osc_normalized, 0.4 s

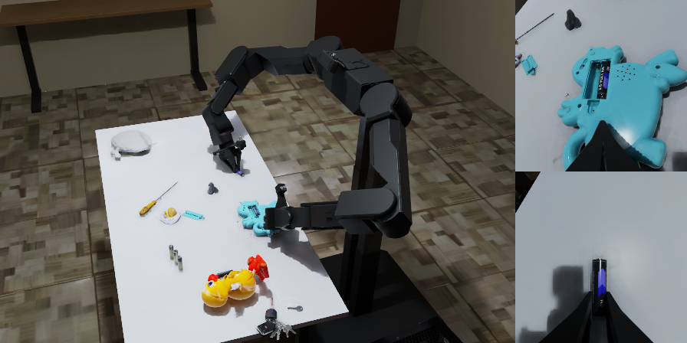R 351 -185 14, -19 48 -86, 92 39 1, 13. L 356 148 38, 27 -79 -55, -94 -10 -32, 0. Camera 857 1492 1202, -27 -78 -56, -94 33 0

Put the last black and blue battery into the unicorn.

[-0.008, 0.055, 0.140, -0.017, 0.011, -0.023, 1.00, -0.003, 0.002, 0.000, 0.000, 0.000, 0.000, 1.00]
